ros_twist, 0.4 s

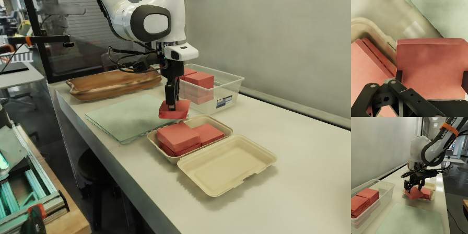R 483 -144 84, -1 -1 -100, 75 66 -1, 77. Camera 25 -689 409, 58 68 -45, 75 -66 -5

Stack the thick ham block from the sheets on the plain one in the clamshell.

twist: {linear: {x: 0.017, y: -0.107, z: 0.010}, angular: {x: 0.00, y: 0.00, z: 0.67}}
gripper: {position: 0.037}
